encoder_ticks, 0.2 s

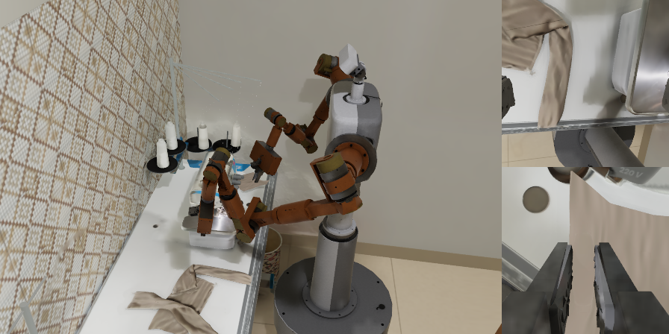R joints 115 -92 -106 -120 19 112 7, 322 -155 89, 33 24 -91, 60 -80 1, 8. L joints 30 108 -111 -117 1 155 -20, 432 358 265, 19 -30 -94, 10 -94 32, 72. Camera 111 1553 1330, 11 -82 -56, -99 -14 0
3360,1000,838,688,2261,3321,2132,8,2389,3271,789,722,2062,3816,1820,72

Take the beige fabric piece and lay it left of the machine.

3431,995,873,680,2348,3393,2064,0,2359,3257,797,754,1755,3821,1704,65
